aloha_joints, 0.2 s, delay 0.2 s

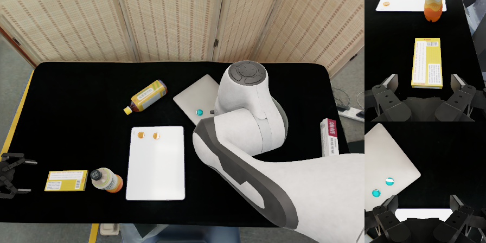R joints 37 -9 -22 -143 -5 134 61, 435 -127 195, 0 -1 -100, -100 -6 0, 85. L joints 30 22 26 -126 -35 104 121, 304 527 90, 7 -68 -73, -100 -7 -2, 85. Camera 183 -19 852, 41 3 -91, 3 -100 -2
[0.523, 0.381, 0.461, -2.196, -0.614, 1.822, 2.115, 1.00, 0.650, -0.164, -0.375, -2.500, -0.085, 2.342, 1.068, 0.99]

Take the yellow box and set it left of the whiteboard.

[0.514, 0.363, 0.464, -2.206, -0.588, 1.823, 2.081, 1.00, 0.650, -0.165, -0.375, -2.500, -0.085, 2.342, 1.068, 1.00]
